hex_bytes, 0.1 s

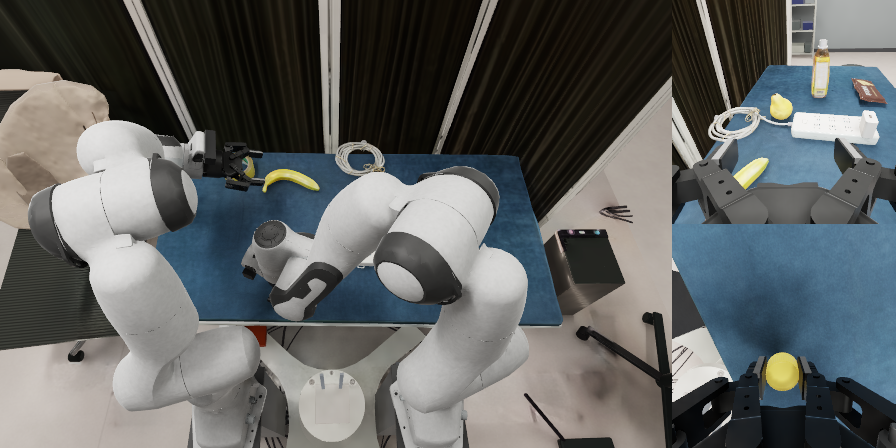R -132 1068 405, 0 100 0, 36 0 93, 27. L -200 900 699, 93 34 15, 15 3 -99, 85. Camera 1118, 1 87 50, 100 -1 0

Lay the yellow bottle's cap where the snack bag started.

8067FE81D800800800FEA7EF7F47D080080080000A
